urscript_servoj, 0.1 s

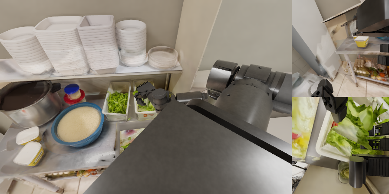R joints -99 62 -125 103 120 65 78, 449 -535 173, -9 -1 -100, -53 84 4, 48, tips -58 -62 139, -72 -120 139, -45 -132 134, -6 -90 64. L joints -89 -73 -125 74 -69 -108 4, 437 390 193, 80 33 -50, 32 -94 -11, 129, tips -62 47 147, -94 191 126, -74 219 119, -11 105 32. Torso joints 353. Base. Head -48 48. Camera 36 -44 893, 43 -53 -73, -77 -64 1
servoj([-1.7285, 1.0748, -2.1873, 1.8015, 2.0995, 1.1417, 1.3622]) # right
rq_move(157) # right
set_thumb([-0.058, -0.062, 0.139]) # right
set_index([-0.072, -0.120, 0.139]) # right
set_middle([-0.045, -0.132, 0.134]) # right
set_ring([-0.006, -0.090, 0.064]) # right
servoj([-1.5495, -1.2733, -2.1744, 1.2928, -1.2104, -1.8857, 0.0651]) # left
rq_move(0) # left
set_thumb([-0.062, 0.047, 0.147]) # left
set_index([-0.094, 0.191, 0.126]) # left
set_middle([-0.074, 0.219, 0.119]) # left
set_ring([-0.011, 0.105, 0.032]) # left
set_torso([0.353])
set_base([0.000, 0.000, 0.0000])
set_head([-0.8376, 0.8393])

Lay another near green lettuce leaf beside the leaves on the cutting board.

servoj([-1.7372, 1.0733, -2.2703, 1.8933, 2.1249, 1.2416, 1.3342]) # right
set_thumb([-0.059, -0.062, 0.140]) # right
set_index([-0.072, -0.121, 0.139]) # right
set_middle([-0.045, -0.133, 0.134]) # right
set_index([-0.095, 0.192, 0.126]) # left
set_head([-0.8349, 0.8369])
